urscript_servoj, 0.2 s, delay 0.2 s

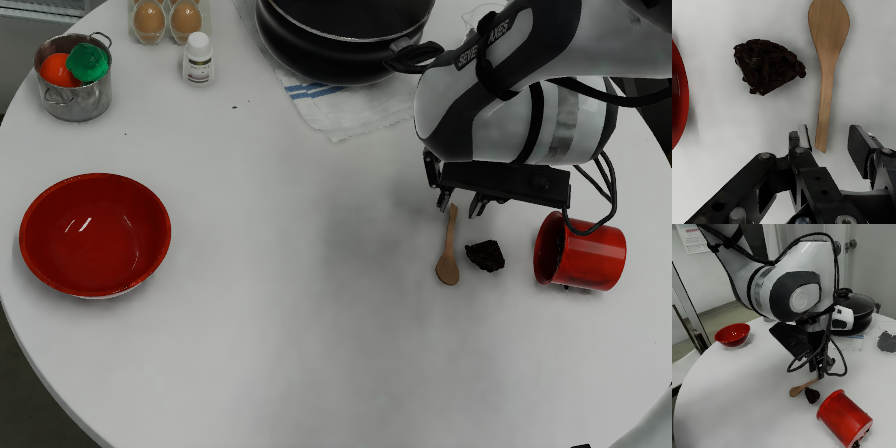R joints -22 64 7 -96 -18 159 14, 593 -146 36, -2 1 -100, 27 96 0, 31. Camera 1 197 862, 55 -18 -81, -10 -98 15
servoj([-0.3904, 1.1104, 0.1222, -1.6780, -0.3106, 2.7692, 0.2371])
rq_move(162)

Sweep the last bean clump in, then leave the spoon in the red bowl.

servoj([-0.3749, 1.1813, 0.1065, -1.6087, -0.3081, 2.8000, 0.2566])
rq_move(164)
